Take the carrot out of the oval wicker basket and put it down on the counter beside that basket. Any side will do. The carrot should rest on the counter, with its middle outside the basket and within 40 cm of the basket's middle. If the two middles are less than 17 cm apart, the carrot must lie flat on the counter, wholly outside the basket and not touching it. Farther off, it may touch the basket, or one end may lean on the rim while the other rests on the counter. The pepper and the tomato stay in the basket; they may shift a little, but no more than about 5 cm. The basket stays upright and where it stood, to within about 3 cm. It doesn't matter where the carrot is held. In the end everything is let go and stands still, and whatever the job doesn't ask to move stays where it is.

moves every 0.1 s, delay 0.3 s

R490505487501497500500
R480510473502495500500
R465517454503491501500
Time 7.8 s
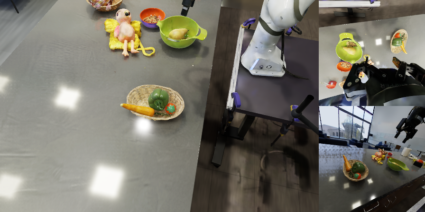C555 R525631447480597490465483408088e658561461

R453521440504489501500
R445525431504488500500
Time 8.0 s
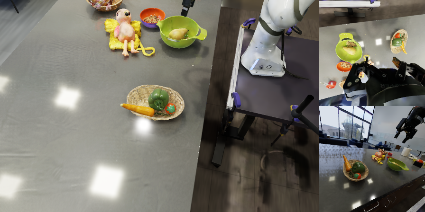C555 R525632446480597490466484407088e658560461

R440527428504487499500
R437529428503487499500
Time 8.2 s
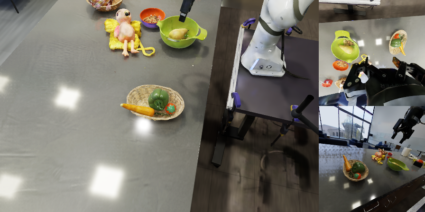C555 R523634442479597491470485406088e656559461

R436530428503487499500
R435531429503488499500
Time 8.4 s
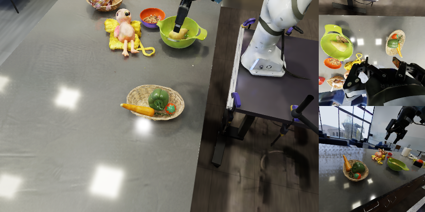C555 R515638430478597493478488403088e645556460

R434532428502488499500
R433534429502488499500
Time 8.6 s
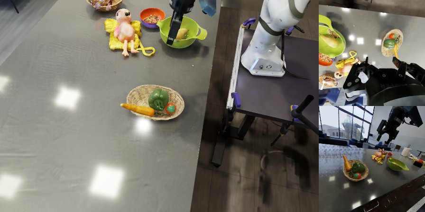C555 R508643419479598494485491401088e633554460

R433537429501488499500
R435541432501489499500
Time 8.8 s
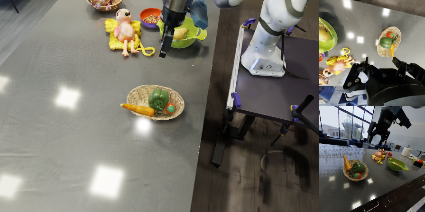C555 R501647409479598496493494400088e620553460

R438546434501489499500
R449546448501491499500
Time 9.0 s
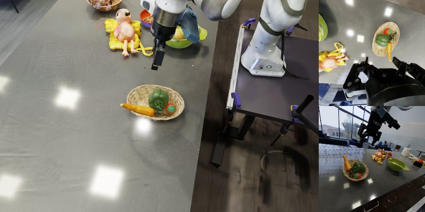C555 R494652400479598497500497400088e606555460

R458544462501493499500
R471529479501497499500
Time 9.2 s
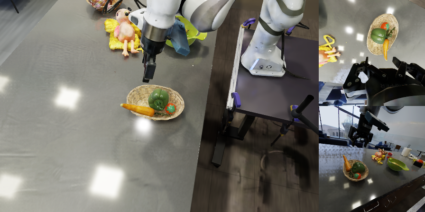C555 R486658391479598497507499400088e592560460

R480513489
R487501495
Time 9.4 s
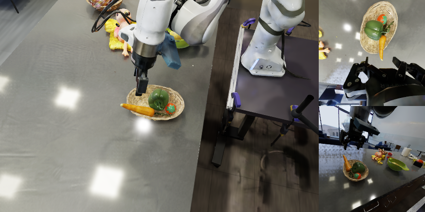C555 R480665383479598496513499401088e581566459

R491495498
R494494500
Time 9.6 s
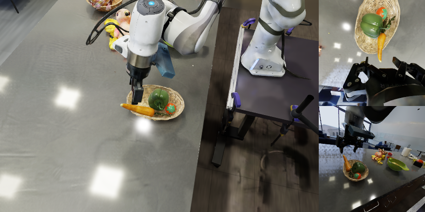C555 R477670380480598496515499401088e575570458

R495496501
R497498502
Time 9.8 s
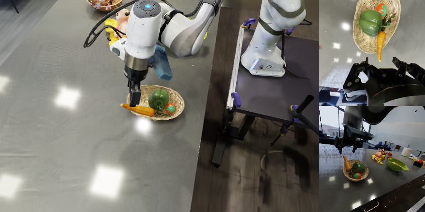C555 R475672379481598495516498401088e573572457

R498499501
hold
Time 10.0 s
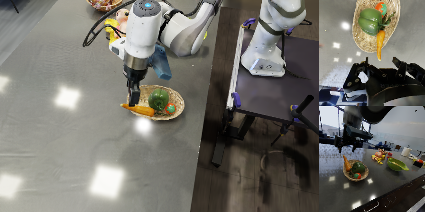C555 R474671378480598495516498401088e573572457

hold
hold
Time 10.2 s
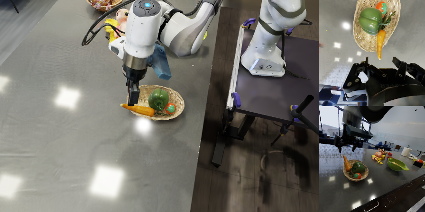C555 R474670379480598496515499401088e573572457

hold
hold
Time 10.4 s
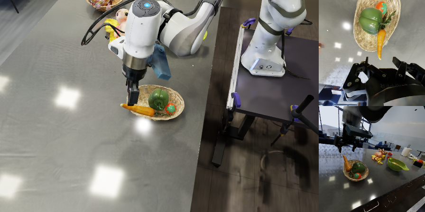C555 R474670379480598497515500401088e573572456

hold
hold
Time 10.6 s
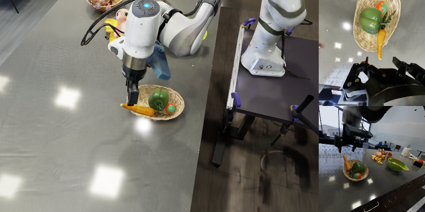C555 R473671379480598497515500401088e573572456

hold
R497510498
R494521496
R492530496
R491534495
R490531494
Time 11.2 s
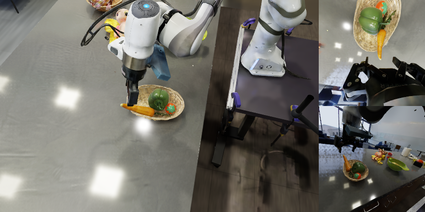C555 R473671379480598497515500401088e572572456

R490525493
R491518493
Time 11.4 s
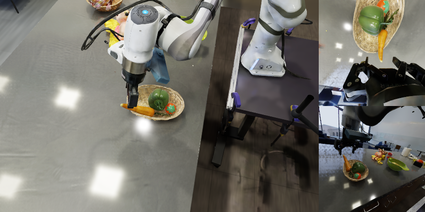C555 R473676379481598499514501401088e571574455

R492513493498500502500
R493507494498500502500
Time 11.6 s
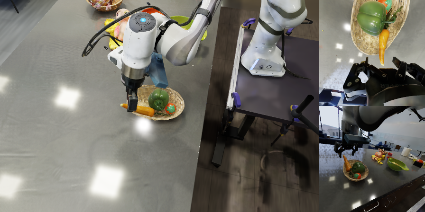C555 R472681379481598499514502401088e568576455

R494503494498500502500
R495500495497500502460
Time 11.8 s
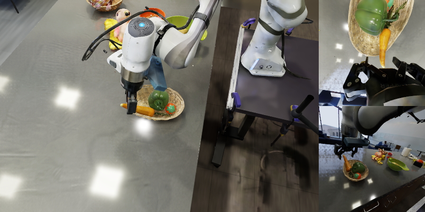C555 R472684379482598499514502401088e567578454

R495500496497500502460
R496500496497500502460
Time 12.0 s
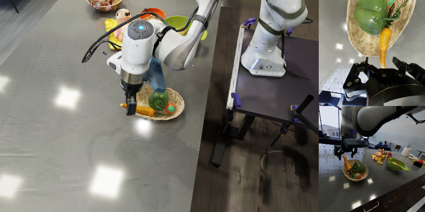C555 R471685379482598499514502401088e566579454

R496500496498500502460
R498501497498500502460
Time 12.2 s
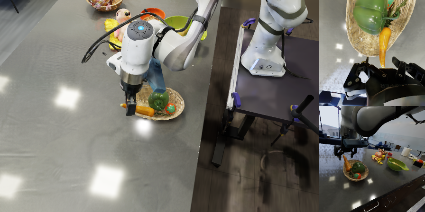C555 R471685378482598499514502401080e566579454

R499501498499500501460
R501501499499500501460
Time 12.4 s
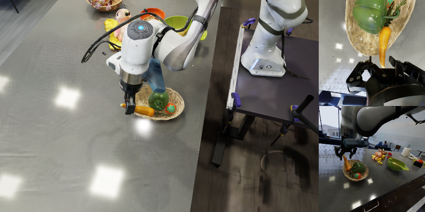C555 R470685378481598499514501401062e566579454

R502501500500500500460
R502500501500499500469
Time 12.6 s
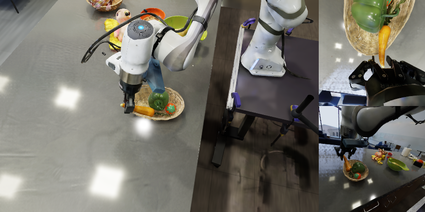C555 R470685377480598498514500401044e566579454

R502500501500499500478
R502500502500500500483
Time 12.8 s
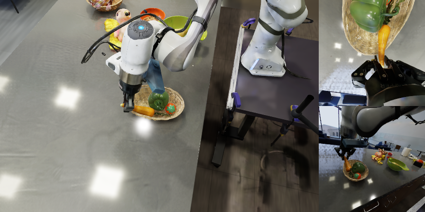C555 R470685377480598497514500401027e566579454

R502500502500500500483
R502500502501500500483
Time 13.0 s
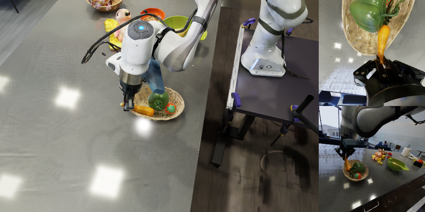C555 R470685377480598497514500401017e566579454

R502500502
R502499502
R502499502
R502499502
R501499502
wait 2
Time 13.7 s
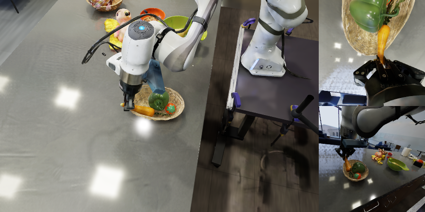C555 R470685377480598497514500401017e566579454

hold
R500495499
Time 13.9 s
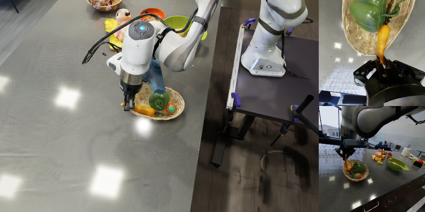C555 R470685377480598497514500401017e566579454

R499491498500502500490
R499485496500503500490
R499479494500505500490
R499473492500506499490
